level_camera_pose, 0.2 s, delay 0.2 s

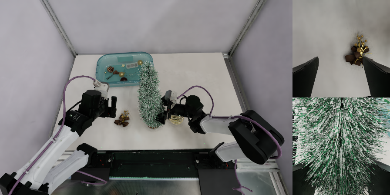R 19 703 345, -98 5 21, 21 1 98, 75. L -217 701 358, 13 67 73, 98 0 -18, 83. Camera 855, -2 86 51, 100 3 0
R505676336402505521521501598075 L446675339513567573598500482083

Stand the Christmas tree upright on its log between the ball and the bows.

R505679336403505522522501598035 L446675340513567573598500482084
